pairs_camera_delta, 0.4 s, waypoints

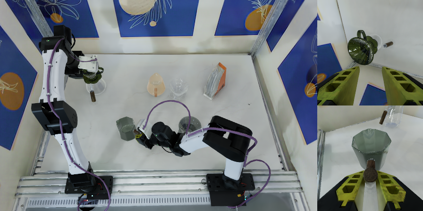R -93 136 973, -78 -8 62, 47 -73 50, 19. L -351 -162 939, 0 16 99, -1 99 -16, 45. Camera 967, -1 -51 -86

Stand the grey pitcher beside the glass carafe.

R: position x=+2 y=-12 z=-21 grip=-19 | L: grip=+1
